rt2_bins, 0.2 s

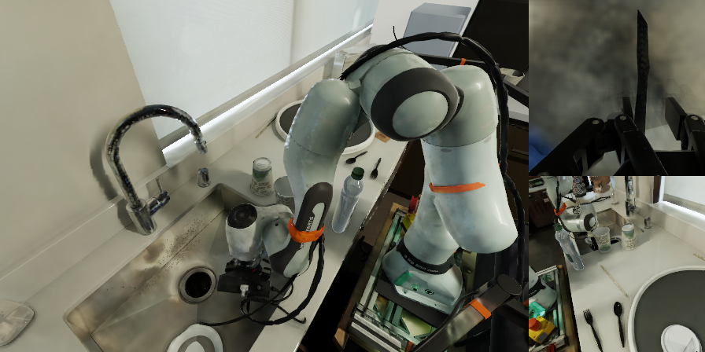R 384 296 24, 0 0 -100, 89 47 0, 36. Camera 138 558 824, 42 -59 -68, -81 -58 0

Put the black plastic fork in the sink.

0 126 122 164 127 129 126 151
